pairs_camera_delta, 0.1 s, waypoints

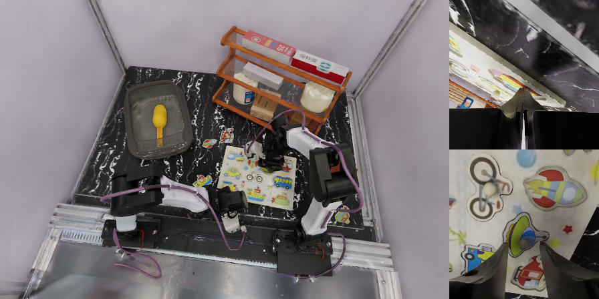R 179 65 1041, -39 47 79, -5 -87 49, 35. L 10 163 1005, 28 6 96, -86 47 22, 0. Camera 975, 1 -48 -88

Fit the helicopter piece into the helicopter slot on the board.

R: position x=-10 y=-32 z=-17 rotation rx=-0.9 ry=+6.3 rz=+6.9 grip=+1 | L: position x=-18 y=+21 z=+13 rotation rx=-4.3 ry=-2.8 rz=+1.1
